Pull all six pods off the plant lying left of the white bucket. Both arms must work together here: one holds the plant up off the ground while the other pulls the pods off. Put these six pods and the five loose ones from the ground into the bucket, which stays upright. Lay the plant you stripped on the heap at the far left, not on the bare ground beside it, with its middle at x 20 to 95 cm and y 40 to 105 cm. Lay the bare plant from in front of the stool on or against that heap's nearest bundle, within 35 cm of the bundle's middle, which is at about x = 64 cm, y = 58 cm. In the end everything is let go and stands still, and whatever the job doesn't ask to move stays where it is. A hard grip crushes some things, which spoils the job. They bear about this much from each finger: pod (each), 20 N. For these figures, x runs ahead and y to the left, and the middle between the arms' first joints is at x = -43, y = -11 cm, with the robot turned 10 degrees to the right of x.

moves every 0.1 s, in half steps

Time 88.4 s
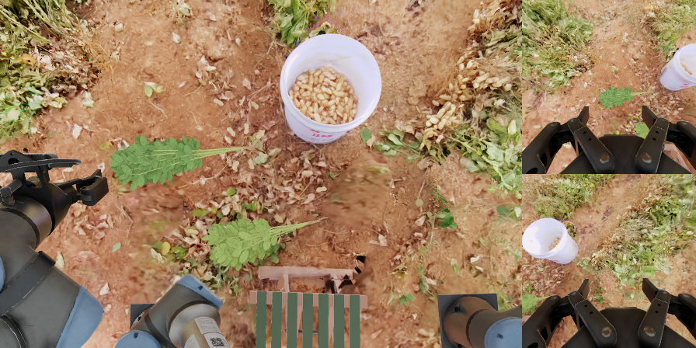C582 R660686281497587549600502503087 L420684278498587550600501501087

R479512499498498499500 L513518506496498499500
R456524498496498499500 L525536515494496500500
R418546497492496499500 L548568527488494498500
R399556497490496499500 L558584533484492499500
R379570496488494498500 L573604540480492497500
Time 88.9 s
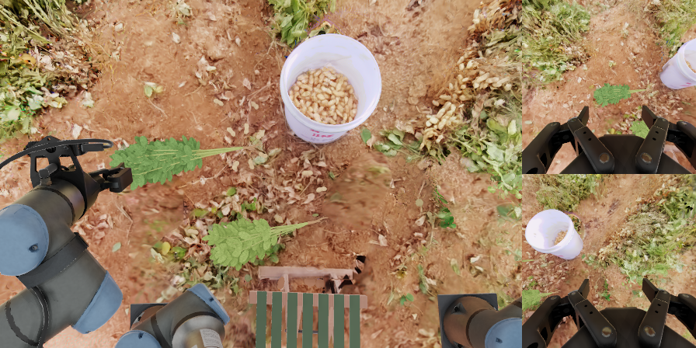C582 R645695280496589545600502505087 L428697283497591542600501505087

R370574495489494496500 L576610543478490497500
R367578494486492497500 L578614544478490497500
R367576494486492497500 L578612544478488497500
R367576494486492497500 L578612544480490497500
R364576495488494498500 L580614545478490497500
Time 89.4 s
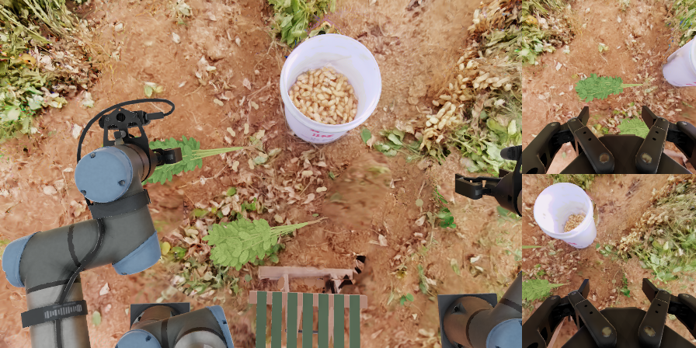C582 R614712279496593535599500511087 L446722293497597526599500513087

R366576496488494498500 L573604540480492497500
R366576496488494498500 L565594537482492498500
R367576494486492497500 L547568529488492498500
R365576493486492497500 L536552523490494499500
R375568495488494498500 L518524510
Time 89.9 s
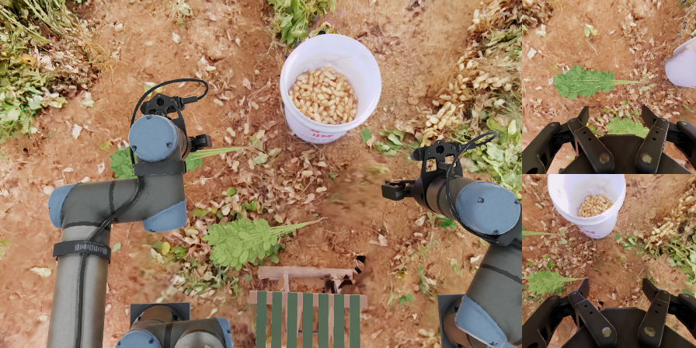C582 R587728278496596526599500516087 L458739300497599514598500519087

R385562496490496499500 L509508505
R416546498492496497500
R437534497494496498500
R469516498
R485506499
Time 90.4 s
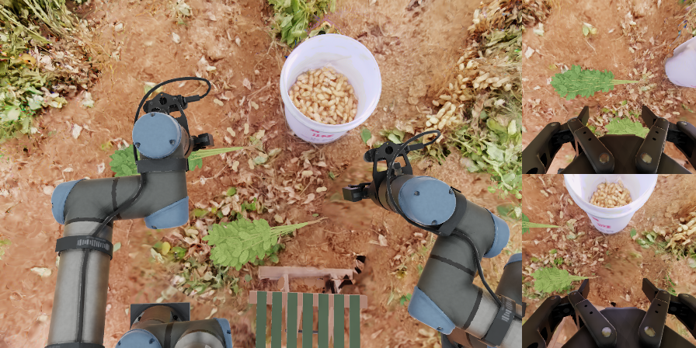C582 R568738277497598520598499519087 L459741300497599513598500519087

hold
hold
hold
R489516507498488499460 L508516520504488501460
R481532512495478496460 L519532538506478502460
R469558521493460491460 L535562569509458503460
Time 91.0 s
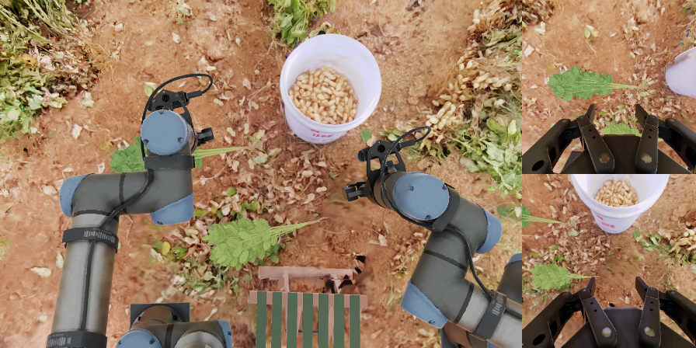C582 R567741278496598519597499525069 L460743303496599515597500526071

R463572527489448488460 L544578587509448503460
R455590533487436487473 L551592604511438504470
R450596536486432487481 L553594609513436505482
R448600535486432487500 L555598610513434505500
R449598537486432487500 L555598610513434505500
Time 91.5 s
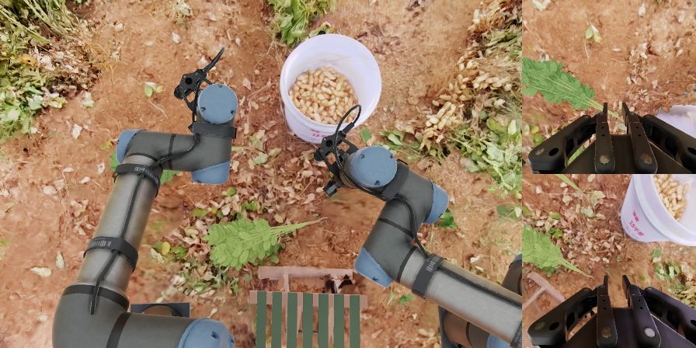C582 R555762286500600507570495572026 L473764329483596520571498571026

R449598537486430487500 L545604602513434505500
R449598537486430487500 L538608593513432506500
R452600534486430485500 L516610569508458503500
R457602534486432485500 L501608553502482501500
R465602528487436487500 L485594531
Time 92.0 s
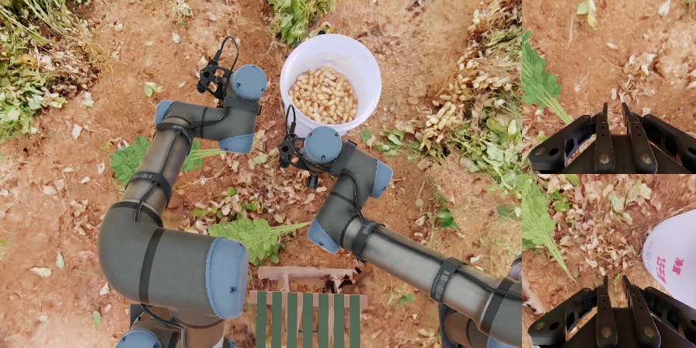C582 R544785294510599498521500598026 L478788347474595519543494590026

R473600522487444489500 L484578522
R487600514492468493500 L489542507
R494602511497486497500 L496520501
R505588504
R510572501
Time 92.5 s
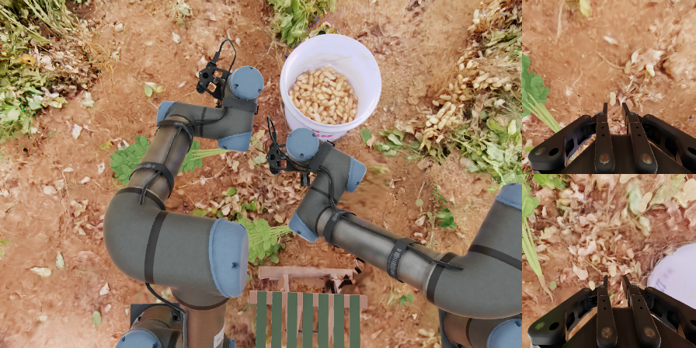C582 R541807297514599496501503600026 L477795348473595518542494590026

R509538499
R504518499
hold
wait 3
R507520498497502490500 L494520504499500502500
R511540498495502484500 L489538507501500504500
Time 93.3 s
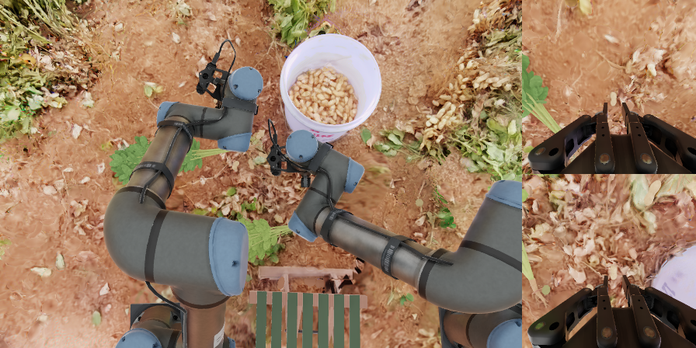C582 R542812297517598495502504600026 L476797348473595518542495590026

R510548497494504481500 L484544509
R507542498495502484500 L487536508501500504500
R505532498497502490500 L490528505
R505524498 L494522504
R505520498 L495516507
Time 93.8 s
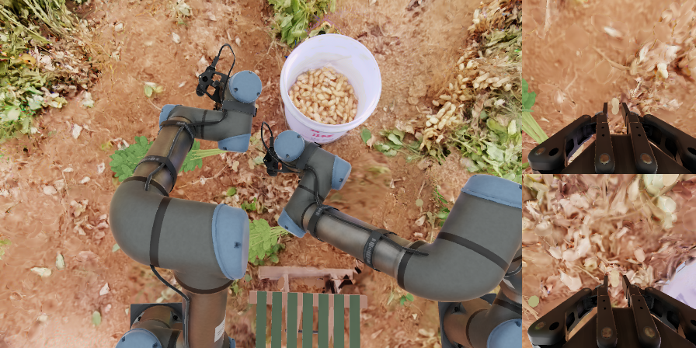C582 R544820296526596492504507600026 L474805350471594518543496590026

R505520498 L494518506
R504514499 L496512505
R503506499 L499504504
hold
hold
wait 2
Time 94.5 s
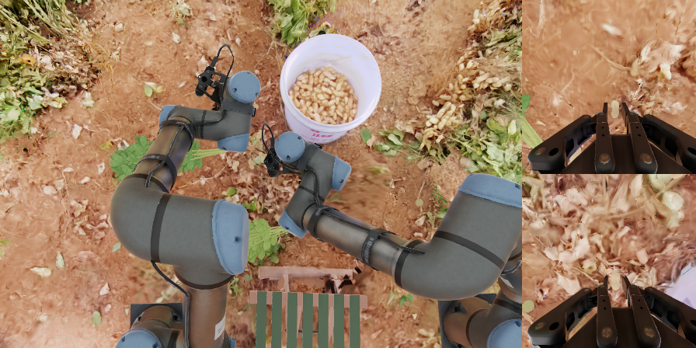C582 R544822296526596492504507600026 L473807350471594518543496590026

R500500500500500500488 L500500500500500500486
R500500500500500500488 L500500500500500500486
R500500500500500500489 L500500500500500500488
hold
R493476502 L508476494
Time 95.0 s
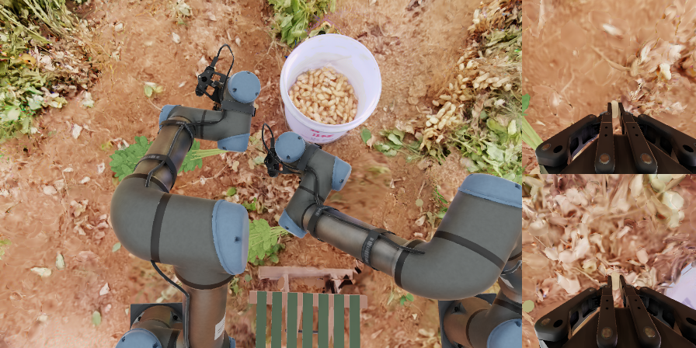C582 R545822296526596492504507600014 L473807350471594518543496590012

R488452504 L514452490
R481434506 L521436488
R479434505 L518438489
R486458504 L513462492
R492478504 L505480498
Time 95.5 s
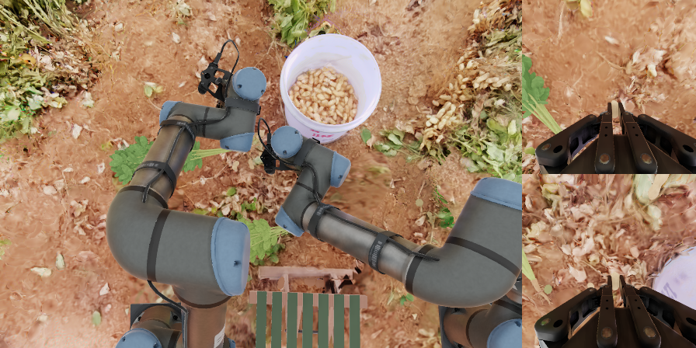C582 R542812297526596492504507600014 L476796348471594518543496590012

R497496501
R497496501
R497496501
R497496501
R497496501
R497496501
hold
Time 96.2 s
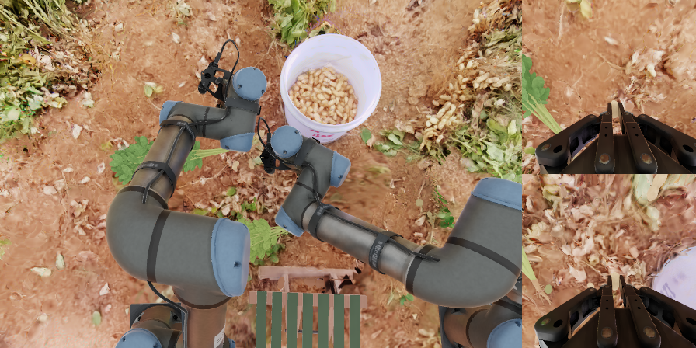C582 R542811297526596492504507600014 L476796348471594518543496590012

hold
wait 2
R492472497
R483444494
R477396494501500503500
R477372492
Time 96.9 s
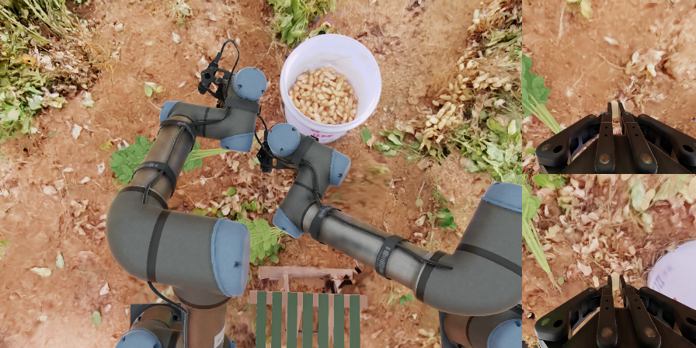C582 R539799296526596493504507600014 L476796348471594518543496590012

R483348494502500507500
R489344494502500511500
R496340499504500514500
R501340503504500512500
R512348532504500512500
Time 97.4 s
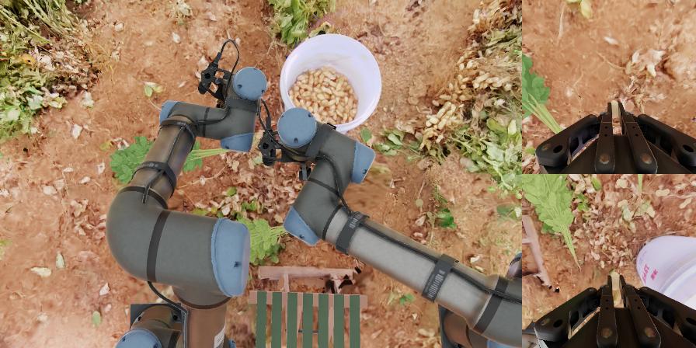C582 R537766295518598495503505600014 L476796348471594518543496590012

R523358557504500514500
R539392600504500514500
R547422622504500514500
R556460644502500511500
R557480647503500510500
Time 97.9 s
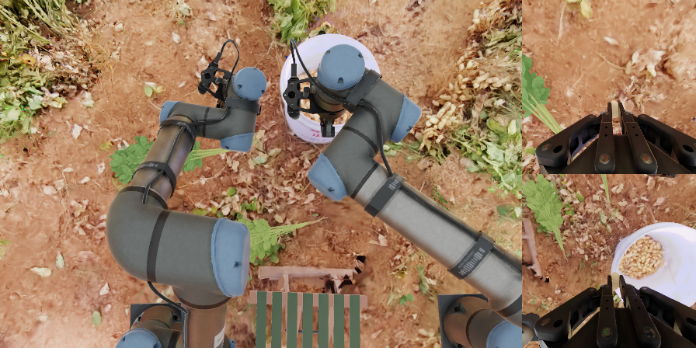C582 R546741321507600498503502600014 L476796348471594518543496590012

R560508650503500510500
R559524647502500511500
R547574620501500509500
R538612593
R522652548
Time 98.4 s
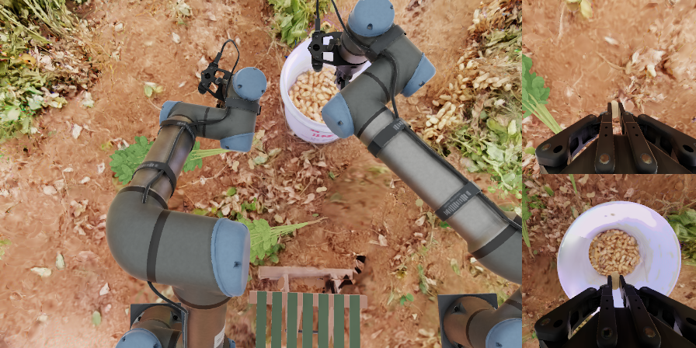C582 R556751347500600500503500600014 L476796348471594518543496590012

R513664524
R504670501
R504668501
R504660499
R504650499
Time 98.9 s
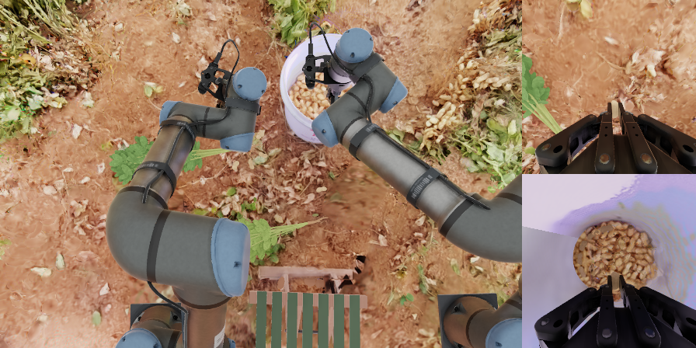C582 R557787350500600500503500600014 L476796348471594518543496590012

R504616499
R504590499
R504548499
R505526498
R505508498
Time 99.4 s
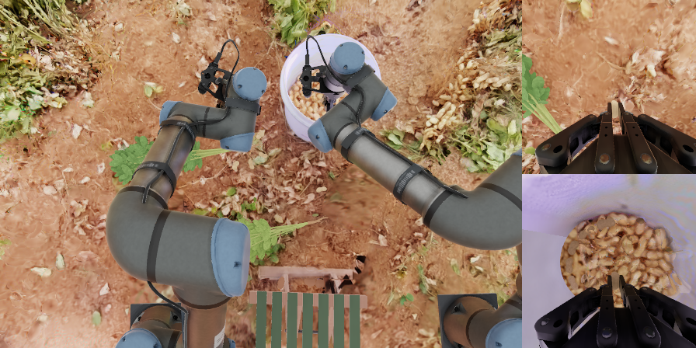C582 R557804350500600500503500600014 L476796348471594518543496590012

R503506499
R503506499
R503506499
R503504499
R503504499
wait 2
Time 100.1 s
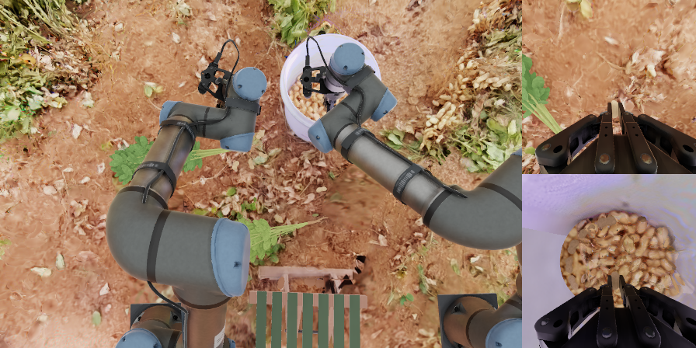C582 R558804350500600500503500600014 L476796348471594518543496590012

hold
hold
R500496500500500500512
R500494500500500500512
R500468500500500500511
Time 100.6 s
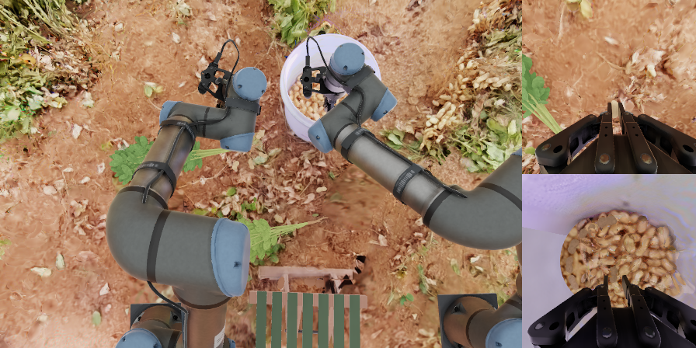C582 R558804350501600500503500600026 L476796348471594518543496590012

R499440502
R499394504
R497370503
R497346501 L508474494
R497340501 L518446489
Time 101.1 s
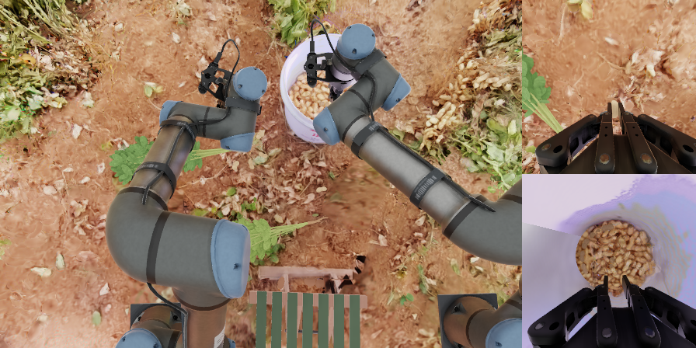C582 R558780350501600499503501600026 L477793348471594518543496590012

R498334499 L536400489497500497500
R499336497 L545376492496500494500
R509346467500502500500 L556354496494500487500
R518356441500506500500 L559354499493500485500
R533396397498516495500 L577358503489500482500
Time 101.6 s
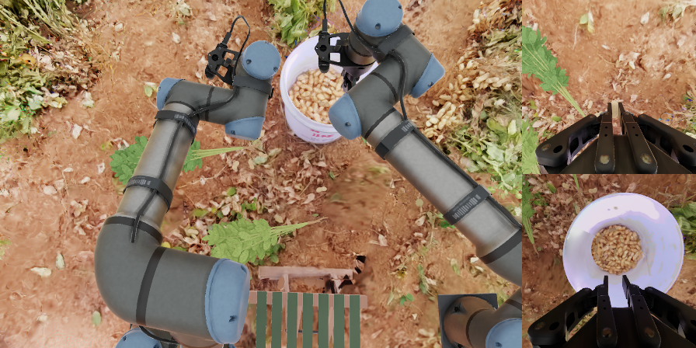C582 R561746343501600499506501600026 L489764346478597513542497591012

R544432373497524490500 L592368504489500483500
R548472354495526490500 L618396501491500484500
R549484352495524490500 L635418500492500487500
R550494350494522492500 L653454498492500487500
R550492350494522492500 L657472499491500489500
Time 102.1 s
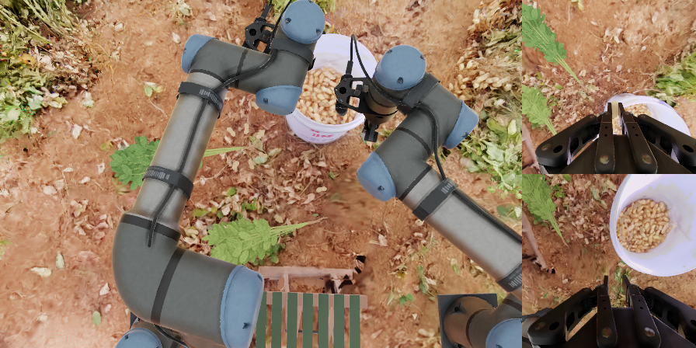C582 R571741313509599494523504597026 L514744346489599507542498591012

R550494350494524492500 L659488498493500489500
R549494352495524490500 L661492499493500491500
R546496361497522490500 L660508496493500489500
R543494371496520492500 L660524496491500489500
R532496401498516495500 L628572496494500492500
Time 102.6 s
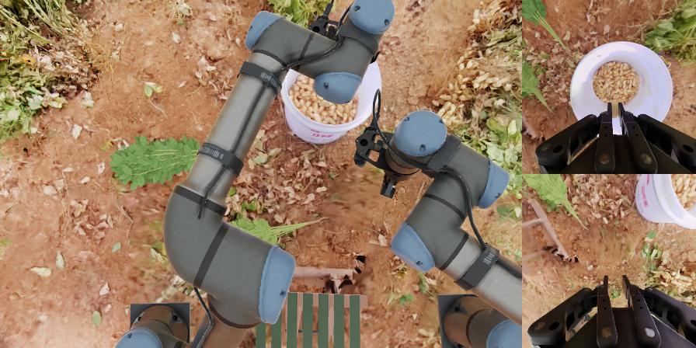C582 R582740281514598488540505591026 L551743346498600502542499591012

R524496426497512497500 L602612499495500496500
R510498465 L551650499
R505496485 L525660500
L503666499
L501666498
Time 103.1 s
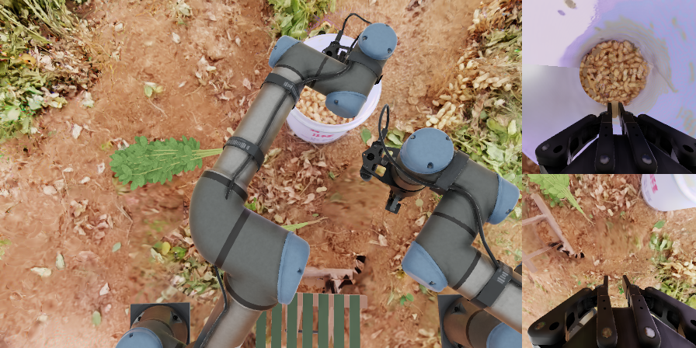C582 R585740272515598486545505589026 L564773346500600500542500591012

L499658497
L499648497
L500614500
L500588500
L500544500
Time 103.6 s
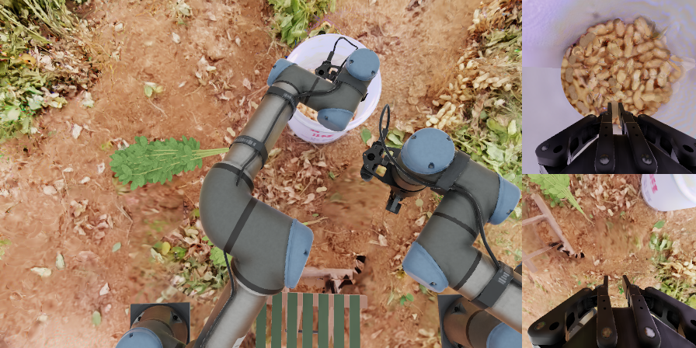C582 R585740272515598486545505589026 L564803346499600500542500591012

L499524497
L499506497
L499504497
hold
hold
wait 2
